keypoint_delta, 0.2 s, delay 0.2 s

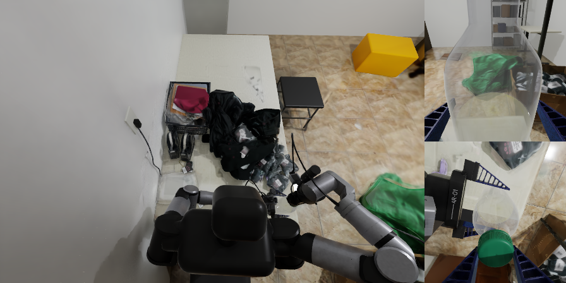R 397 955 142, 0 100 0, 97 0 23, 42. L 405 1087 143, 99 7 -8, -8 0 -100, 103. Camera 1252, 0 90 44, 100 0 0

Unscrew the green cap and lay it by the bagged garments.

R500500500507500502494500499 L476497502501500495501500504
